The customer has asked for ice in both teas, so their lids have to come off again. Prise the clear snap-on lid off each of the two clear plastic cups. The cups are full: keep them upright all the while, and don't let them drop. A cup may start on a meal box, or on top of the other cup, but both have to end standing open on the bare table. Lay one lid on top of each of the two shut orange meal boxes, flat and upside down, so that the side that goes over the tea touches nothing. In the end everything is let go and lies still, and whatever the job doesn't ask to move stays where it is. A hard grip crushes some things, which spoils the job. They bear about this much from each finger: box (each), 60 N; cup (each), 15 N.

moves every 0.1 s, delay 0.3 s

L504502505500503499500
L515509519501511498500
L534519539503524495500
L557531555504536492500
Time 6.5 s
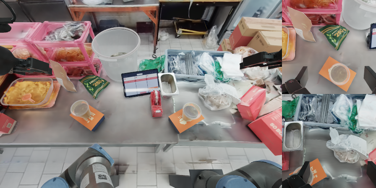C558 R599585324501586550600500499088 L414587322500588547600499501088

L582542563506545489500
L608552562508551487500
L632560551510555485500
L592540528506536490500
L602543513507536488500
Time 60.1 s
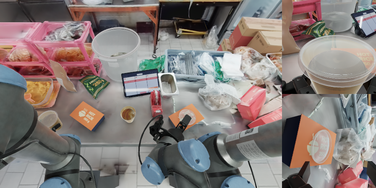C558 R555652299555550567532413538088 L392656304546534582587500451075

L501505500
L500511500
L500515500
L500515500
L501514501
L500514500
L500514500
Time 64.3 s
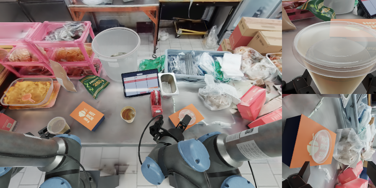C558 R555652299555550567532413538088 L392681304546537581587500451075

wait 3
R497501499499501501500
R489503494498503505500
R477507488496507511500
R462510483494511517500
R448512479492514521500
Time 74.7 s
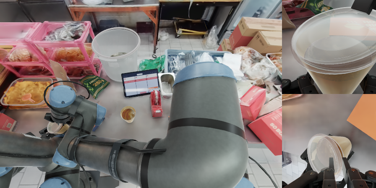C558 R399660299451587500587549501015 L392682304546537581587500451066

R496487500
R497485500
R498482500
R499480500
R498480500
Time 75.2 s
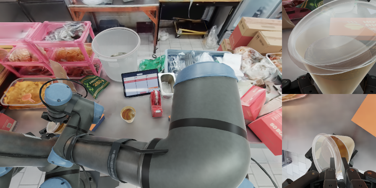C558 R397657299451587500587549501012 L392682304546537581587500451066

R499485500
R499491500
R499495500
R499496500
R499496500
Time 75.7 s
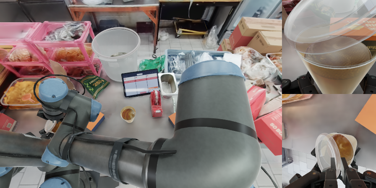C558 R397651299451587500587549501011 L392682304546537581587500451066

R500496500
R500496500
R500497500
hold
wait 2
R501495500500500503490
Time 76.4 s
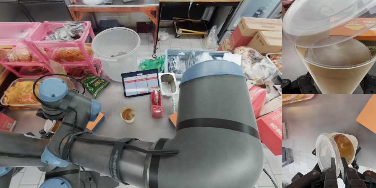C558 R397650299450587500587550501011 L392682304546537581587500451066

R503490500500500506490
R505486499500500509490
R506486500500500509490
R506487500499500508490
R505487501499500508490
R505487501500500508490
R505486500500500508490
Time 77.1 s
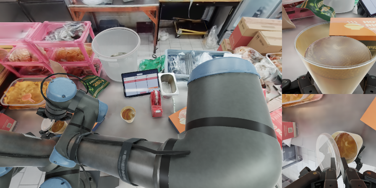C558 R399645299441580500580559501011 L392682304546537581587500451066

R506486500500500508490
R505486500500500508490
R504492501484517505490
R502497500467534502490
R501501500454546500490
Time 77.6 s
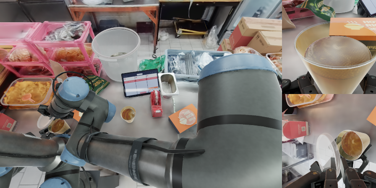C558 R401638299431572499572569501011 L392682304546537581587500451066

R500501500454546500490
R500500500454545500490
R500501500454545500490
R501501500454545500490
R501501501454546499490
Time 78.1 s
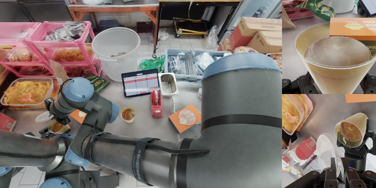C558 R401637299429571500546545424011 L392682304546537581587500451066

R501501501454546499490
R500501500455545499490
R499500500472529500490
R500500500488512500490
hold
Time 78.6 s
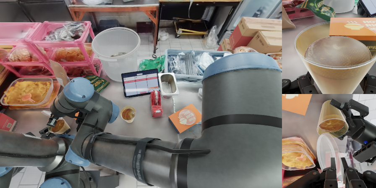C558 R401637299430571499478477405011 L392682304546537581587500451066

hold
hold
hold
R500500501499501500490
R501501502498503501490
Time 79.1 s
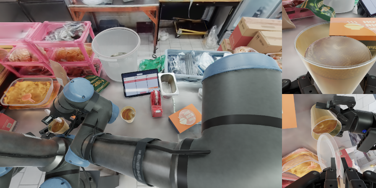C558 R401637298430571499468467411010 L392682304546537581587500451066

R503502504495507502490
R505504507493511502490
R507504509491514503490
R509504511489517504490
R511504512487519505490
R512504513486521506491
R513504513485522507491
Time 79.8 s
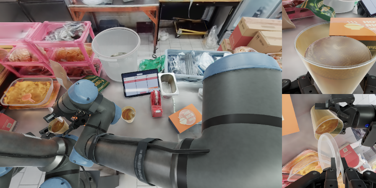C558 R403638301427568504455456422010 L392682304546537581587500451066

R515504514484523508491
R516503514482523509491
R517503514482522510491
R517502513482522510491
R518502513482521510491
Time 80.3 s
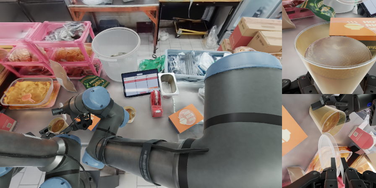C558 R409640308423562514439435454010 L392682304546537581587500451066

R518502512483520510491
R518500511484518510491
R516500509485516509491
R514500508487514508491
R512500507490511507491
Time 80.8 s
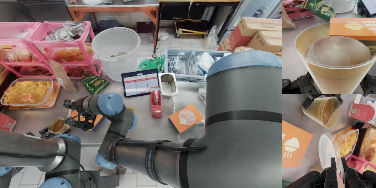C558 R417640313419554523443418494010 L392682304546537581587500451066

R509500505493508505491
R506500503495505503491
R502500501497502502491
hold
hold
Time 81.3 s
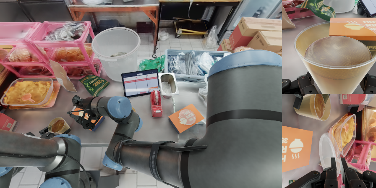C558 R422640316419551528452414516010 L392682304546537581587500451066

R500502500
R500502500
R500502500
hold
hold
hold
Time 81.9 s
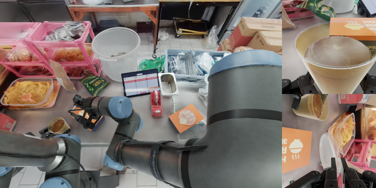C558 R422640316418550528453413517010 L392682304546537581587500451066

hold
R500505500 L500500500500500500522
R501509500 L500500501500500500522
R501513500 L500500501500500500520
R501512500 L500500500500500500508
R500513500 L497498495
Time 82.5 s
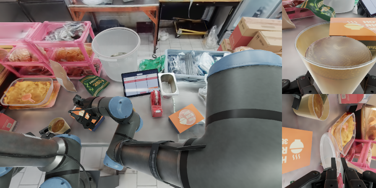C558 R422642316418550528453413517010 L392682304546537581587500451079

R500512500 L495496491
R500513500 L492495488
R500512500 L493495488
R501513500 L492494488
R501512500 L493494488
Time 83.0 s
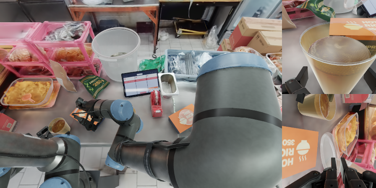C558 R422647316418550528453413517009 L391681302546537581587500451087

R501513500 L492494488
R500512500 L493495488
R501513500 L492494488
R501512500 L493494488
R504511499 L493493488
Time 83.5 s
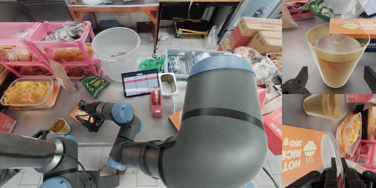C558 R422653316418550528453413517009 L388678296546537581587500451087

R507509497 L493493489
R509508496 L494490491
R509508496 L496488494
R508508497 L497486496
R508508497 L498487497
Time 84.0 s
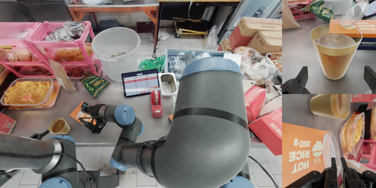C558 R425657316418550528453413517009 L385675291546537581587500451087

R506506498 L498491498
R506506498 L499495499
R506506498
R505506498
R504506498
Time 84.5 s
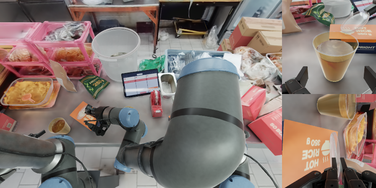C558 R428660314418550528453413517008 L384671290546537581587500451087

R504506498
R505507498
R504505498
R501505499500500499514
R500505500500500499510
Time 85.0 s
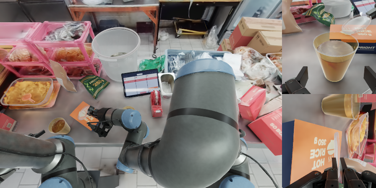C558 R430663314418550528453413517007 L384670290546537581587500451087

R499506500500500499510
R499504500
R499503500
R499503500
R500503499
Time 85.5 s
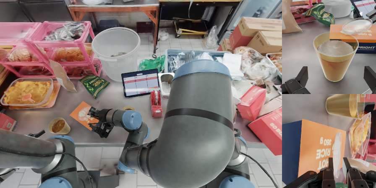C558 R430665314419551528452414517016 L384670290546537581587500451087

R500502499
R500502499
R500503500
R500502500
R500502500
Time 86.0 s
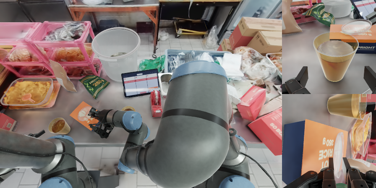C558 R431666313419551528452414517016 L384670290546537581587500451087

R500502500
R501502500
R501502500
R501502499
R500503499
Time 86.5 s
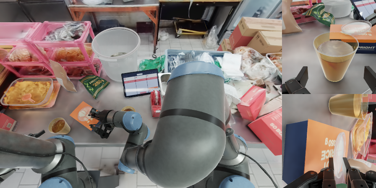C558 R431667313419551528452414517016 L384670290546537581587500451087

R500503499
R500502500
hold
hold
hold
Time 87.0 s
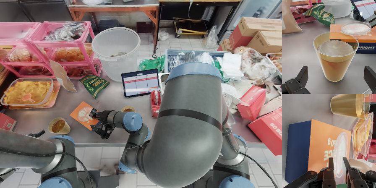C558 R431669313419551528452414517016 L384670290546537581587500451087

hold
R504500499
R507500497
R511500496
R510498496
R510495496
R510493496
R507488497
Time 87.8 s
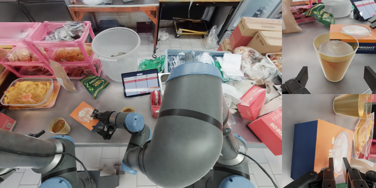C558 R434669312419551528452414517016 L384670290546537581587500451087

R505486498
R502484499
R502485499
R501485499
R501485499
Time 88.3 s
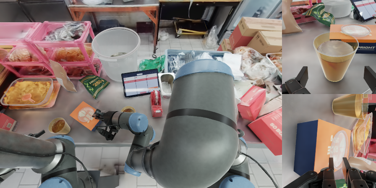C558 R437665311419551528452414517016 L384670290546537581587500451087

R501484499500500501540
R501484500500500501540
R501485500500500500540
R501485500500500500540
R501484499500500500540
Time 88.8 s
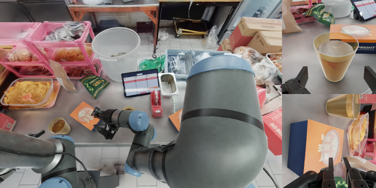C558 R438659311418550528453414517030 L384670290546537581587500451087

R501484499501500500534
R501490499500500500522
R500495500500500500510
hold
hold
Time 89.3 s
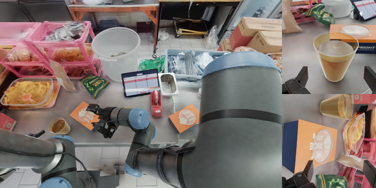C558 R438653311419551528452414517088 L384670290546537581587500451087

hold
hold
hold
hold
hold
hold
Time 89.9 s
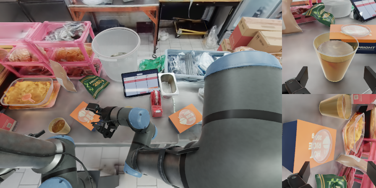C558 R438653311419551528452414517088 L384670290546537581587500451087

hold
hold
hold
hold
hold
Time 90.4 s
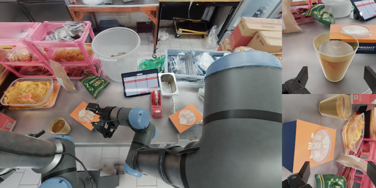C558 R438652311419551528452414517088 L384670290546537581587500451087

hold
hold
hold
hold
hold
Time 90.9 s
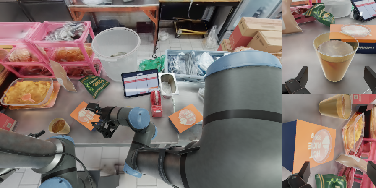C558 R438652311419551528452414517088 L384670290546537581587500451087

done
